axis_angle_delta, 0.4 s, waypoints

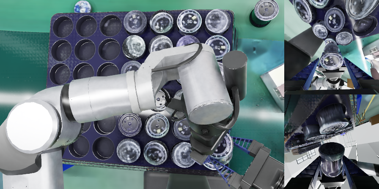R 208 -85 212, 46 83 -32, -78 55 29, 63. L 221 -81 240, -43 -15 -89, 77 -57 -28, 87. Camera 299 -1 901, 7 16 -98, 0 -99 -16

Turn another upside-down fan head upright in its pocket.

right position: 0.0 0.0 0.0; gripper: 5.0
left position: 0.0 0.0 0.0; rotation: 0.70 -0.71 -0.08 0.2; gripper: 5.5
